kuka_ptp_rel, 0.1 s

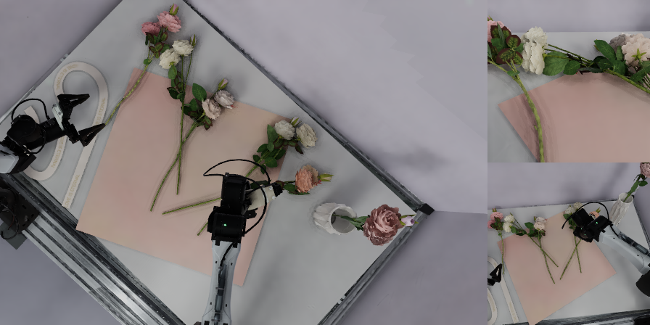R joints 33 139 129 -57 11 64, 483 -113 106, 42 5 -91, 48 83 27, 39. L joints 3 95 15 66 24 -4, 366 355 110, 91 -34 -24, -32 -94 12, 95. Camera 460 -122 1350, 6 5 -100, 66 -75 0

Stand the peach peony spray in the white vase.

R: PTP_REL {A1 -0.11, A2 1.72, A3 1.75, A4 -0.08, A5 -0.13, A6 0.00}
R: GRIP(39.7)
